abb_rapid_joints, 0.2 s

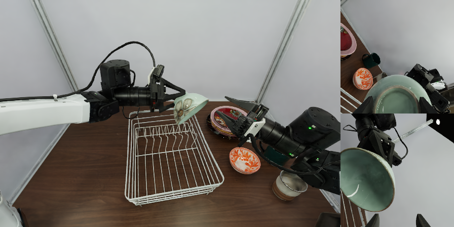R joints 39 59 29 43 -15 -59, 253 -145 327, 58 79 21, 26 -42 87, 41. L joints -42 100 77 16 41 -55, 310 -23 322, 12 -99 -8, -49 -13 86, 53. Camera -87 5 582, 77 0 -63, 0 -100 0
T_ROB_R: MoveAbsJ [38.7,58.9,28.7,42.6,-14.7,-59.0], vmax, fine, tool0;
T_ROB_R: g_MoveTo 41.3;
T_ROB_L: MoveAbsJ [-41.9,99.6,77.5,15.7,41.1,-55.2], vmax, fine, tool0;
T_ROB_L: g_MoveTo 53.3;

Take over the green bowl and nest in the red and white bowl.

T_ROB_R: MoveAbsJ [38.8,59.0,28.7,42.2,-14.8,-58.5], vmax, fine, tool0;
T_ROB_R: g_MoveTo 42.7;
T_ROB_L: MoveAbsJ [-41.9,100.1,78.0,15.2,40.7,-54.9], vmax, fine, tool0;
T_ROB_L: g_MoveTo 12.4;
